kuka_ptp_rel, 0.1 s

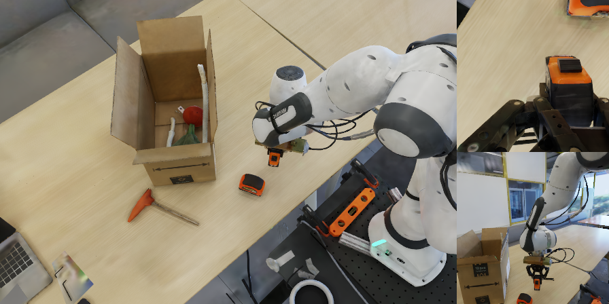R joints 43 15 -31 -146 33 151 36, 414 82 84, -11 12 -99, 80 59 -2, 35. Camera 58 554 1228, 35 -28 -89, -64 -77 -1

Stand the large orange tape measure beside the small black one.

PTP_REL {A1 -0.30, A2 0.90, A3 1.23, A4 -0.28, A5 2.03, A6 1.04, A7 -1.05}
GRIP(0.0)
